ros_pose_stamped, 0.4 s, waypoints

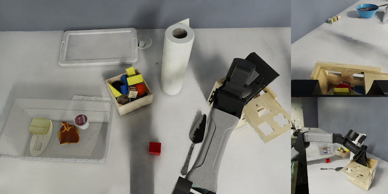R 551 -346 120, 53 -72 -44, -83 -56 -8, 27. Camera 142 -8 780, 51 0 -86, -2 -100 -1
pose: {position: {x: 0.5515, y: -0.3465, z: 0.1204}, orientation: {x: 0.739, y: -0.417, z: 0.483, w: 0.218}}
gripper: {position: 0.0272}

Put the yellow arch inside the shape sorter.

pose: {position: {x: 0.5566, y: -0.3458, z: 0.1257}, orientation: {x: 0.739, y: -0.417, z: 0.479, w: 0.224}}
gripper: {position: 0.0215}
